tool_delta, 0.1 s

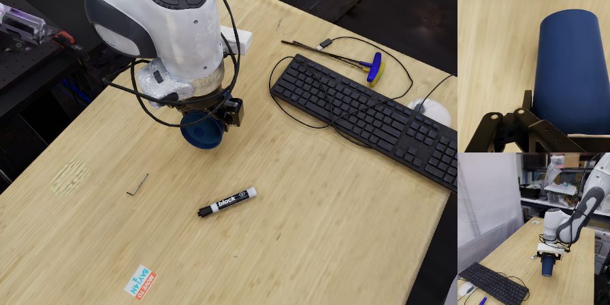R -51 615 382, 3 99 10, 95 0 -33, 79. Camera 696, -1 89 45, 100 1 0

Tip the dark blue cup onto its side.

R497518515501517501460
